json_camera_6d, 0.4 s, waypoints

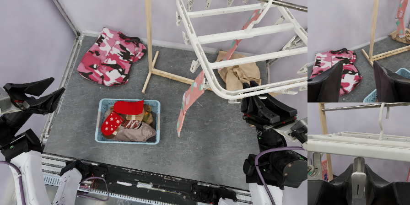R 258 -42 434, -30 -93 -22, 94 -32 9, 16. L -314 -55 522, 63 -77 4, 76 62 -19, 48. Camera 858, 0 -28 -96
{"right": {"position": [0.258, -0.042, 0.434], "rotation": [0.160, 0.184, -0.970, 0.942, -0.323, 0.094], "gripper": 0.016}, "left": {"position": [-0.314, -0.055, 0.522], "rotation": [-0.117, -0.149, -0.982, 0.765, 0.617, -0.185], "gripper": 0.048}}

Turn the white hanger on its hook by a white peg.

{"right": {"position": [0.228, -0.049, 0.447], "rotation": [0.052, 0.183, -0.982, 0.993, -0.117, 0.031], "gripper": 0.016}, "left": {"position": [-0.314, -0.054, 0.521], "rotation": [-0.119, -0.153, -0.981, 0.766, 0.615, -0.189], "gripper": 0.048}}
